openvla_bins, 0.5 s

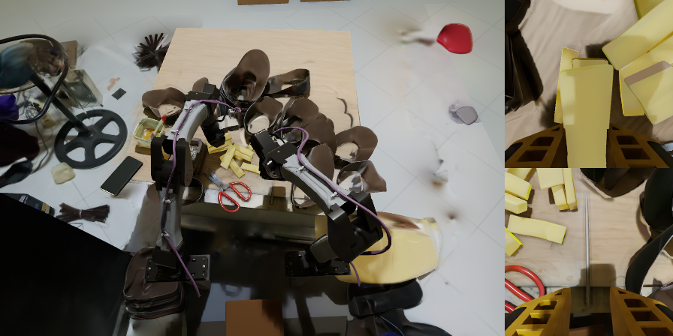R 76 12 941, 7 11 99, 99 8 -8, 27. L -133 -109 1079, 15 40 90, 41 80 -43, 24. Camera 963, -2 -47 -88

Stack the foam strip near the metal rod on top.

128 128 128 128 128 128 73 128 129 128 128 129 128 106
